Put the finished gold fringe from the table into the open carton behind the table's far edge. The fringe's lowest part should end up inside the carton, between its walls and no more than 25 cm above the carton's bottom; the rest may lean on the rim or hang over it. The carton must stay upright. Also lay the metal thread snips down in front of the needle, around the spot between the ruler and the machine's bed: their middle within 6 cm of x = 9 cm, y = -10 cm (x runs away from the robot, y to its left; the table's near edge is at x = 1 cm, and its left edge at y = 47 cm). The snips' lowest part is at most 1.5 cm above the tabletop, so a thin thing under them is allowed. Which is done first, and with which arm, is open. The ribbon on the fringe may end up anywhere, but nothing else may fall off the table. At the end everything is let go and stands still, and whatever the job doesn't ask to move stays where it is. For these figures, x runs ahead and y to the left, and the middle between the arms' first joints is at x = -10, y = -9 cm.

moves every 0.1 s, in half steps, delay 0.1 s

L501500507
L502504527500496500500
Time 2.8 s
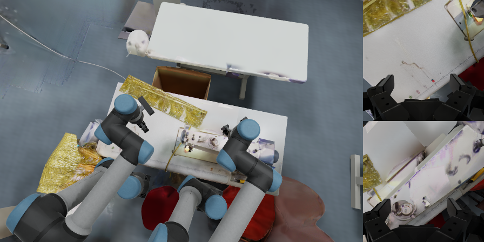C575 R558739282503600501561499421085 L444740305499600500562501422085

L502510557500492500500
L501520589500488500500
L495532616500484500500
L485548641499482498500
L470566660499480498500
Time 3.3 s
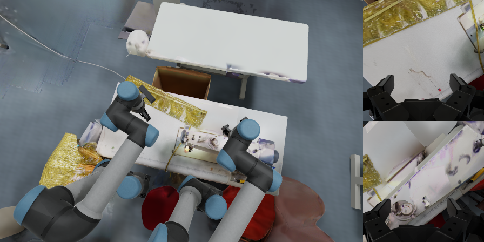C575 R558739282503600501561499421085 L444743323499600501568501427085

L450586674499478498500
L429608677500476500500
L405628674500476500500
L387646663497476500500
L371656647497476500500
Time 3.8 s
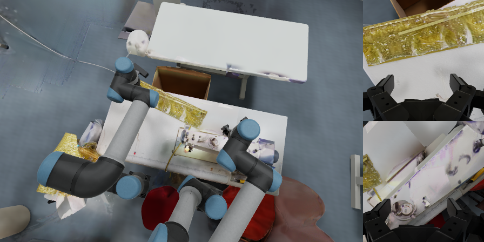C575 R558739282503600501561499421085 L430765362500600501580501440085

L366660623499478498500
L363660599500480500500
L373648574500482500500
L390630554499484498500
L414604533499488498500
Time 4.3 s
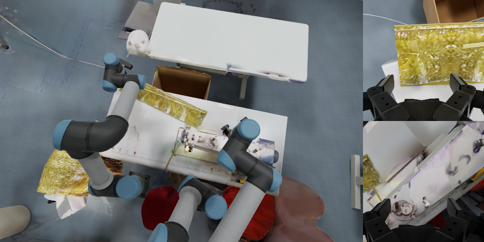C575 R558739282503600501561499421085 L403796385500600500588500453085

L445566516499494498500
L474532504
L494512500
L500506497
L500506497
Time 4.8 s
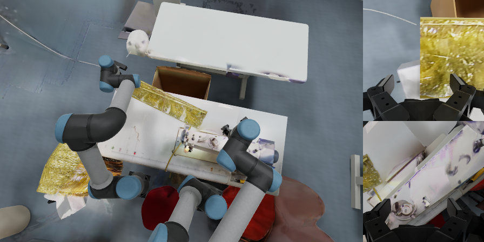C575 R558739282503600501561499421085 L392810390501600500591500458085

L500506497
L500506497
L500504497
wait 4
L503502497
L505504496
L505504496
L503502497
L504500499
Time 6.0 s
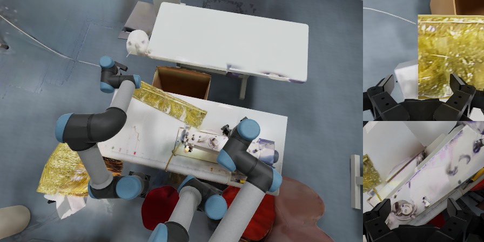C575 R558739282503600501561499421085 L392811389501600500591499458085

L506500498
L507500499
L507500499
L506498500
L504498499
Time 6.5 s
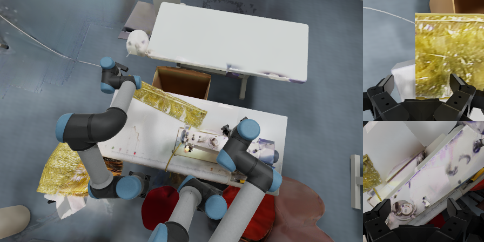C575 R558739282503600501561499421085 L393812388501600499591499458085

L504496499
L506498500
L506498500
L504498502
L506498500
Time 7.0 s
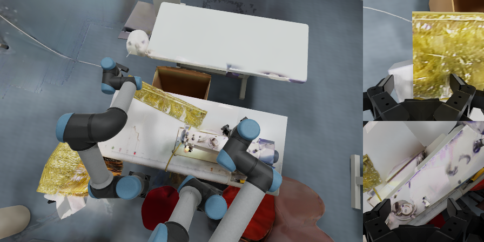C575 R558739282503600501561499421085 L394813388501600499591499458085

L504498502
L504500502
L501500502
L503502500
L503502500
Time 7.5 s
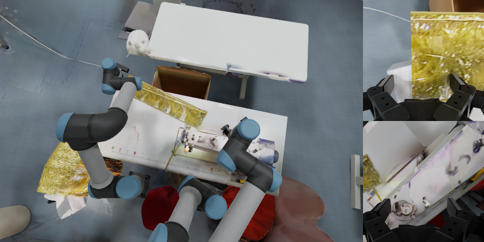C575 R558739282503600501561499421085 L394813388501600500591499458085

L501504502
L501504502
L501506502
L501504502
L500500500
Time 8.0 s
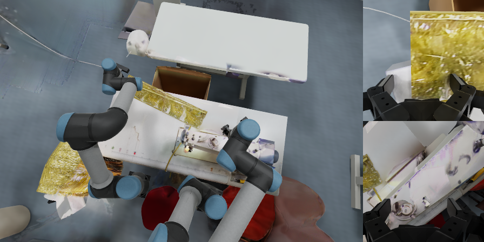C575 R558739282503600501561499421085 L394814388501600500591499458085

L500500500
hold
hold
L500494500500500500487
L500490500500500500487
L500488500500500500475
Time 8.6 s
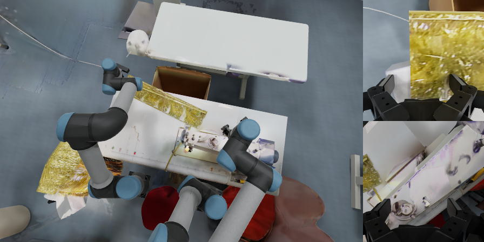C575 R558739282503600501561499421085 L394814388501600500591499458078

L500486503500500500487
L500486503500500500476
L501486502500500500487
L501486502503500500476
L501488502502500499486
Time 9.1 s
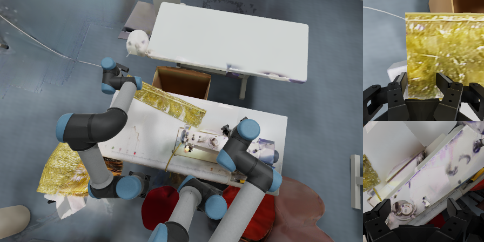C575 R558739282503600501561499421085 L394812388501600499591499458047

L501490502500500500470
L501490502500500500481
L501490502501500502467
L501490502502500499482
L501492502500500500484
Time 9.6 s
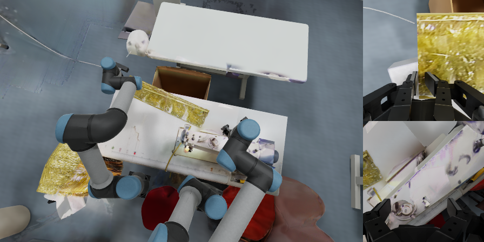C575 R558739282503600501561499421085 L394811388501600500591499458014

L501494502500500500488
L503484500501500502491
L506472500500500500491
L516444500500500500491
L524424500
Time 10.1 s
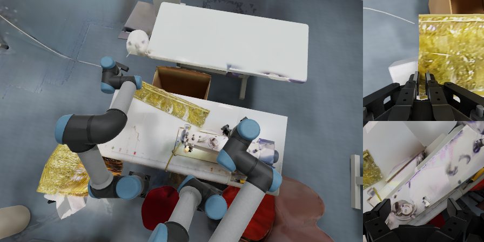C575 R558739282503600501561499421085 L395808387501600499591499458009

L534400502
L539390505
L535404507
L527424506
L514460504
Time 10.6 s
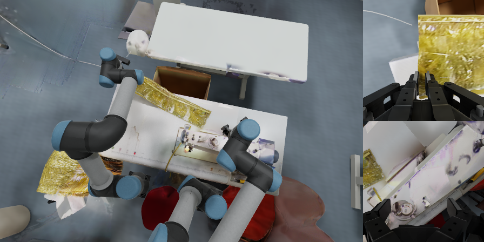C575 R558739282503600501561499421085 L402789388501600499591499458009

L507478505
L503492503
L501492502
L501494502
L501494502
L501496502
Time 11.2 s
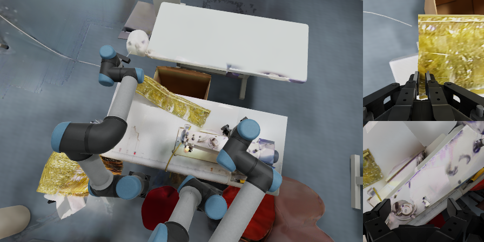C575 R558739282503600501561499421085 L403786388501600499591499458009

hold
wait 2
L501496502
L508490509503496500491
L516478518507492502491
L527468527510486502491
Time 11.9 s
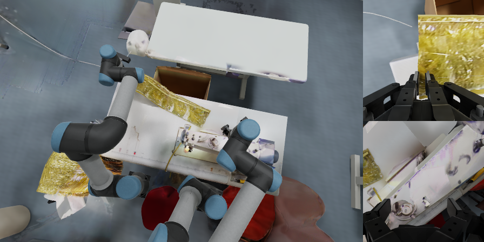C575 R558739282503600501561499421085 L404784389501600500591500459009

L536454535511482504491
L545444543513478502491
L555432548515474502491
L563424551520472501491
L572414552521468500491
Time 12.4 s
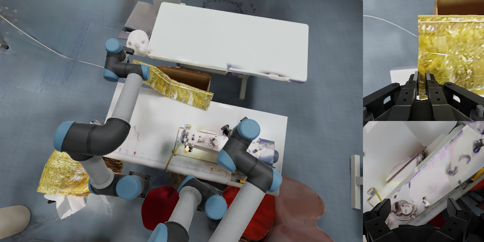C575 R558739282503600501561499421085 L413773397498599510597505474009

L580406552524466497491
L587398551524462495491
L594390550526462490491
L599382546526460488491
L604376539529460485491
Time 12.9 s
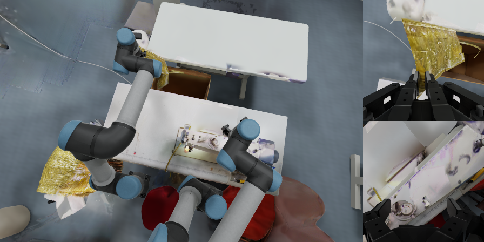C575 R558739282503600501561499421085 L432751409496596527600503503009

L607372531530458482491
L609368524530458476491
L609364519527458473491
L607364513527460471491
L605364504526462469491
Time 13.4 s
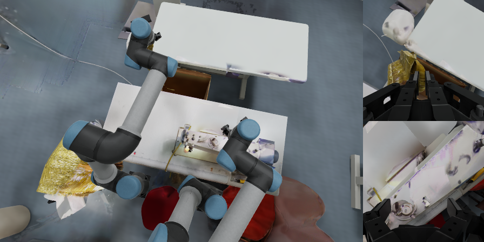C575 R558739282503600501561499421085 L457722415499588547592483534009

L602368495526464466491
L597368489525466465491
L592374486522468465491
L584378480518470463491
L578388477517472464491
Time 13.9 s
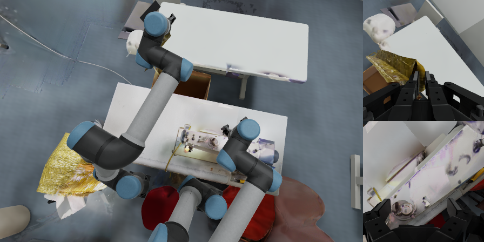C575 R558739282503600501561499421085 L479693413506577563572453551009

L568396475515476466491
L560406474514478467491
L550416475511482470491
L541430477509484474491
L532444482507488481491
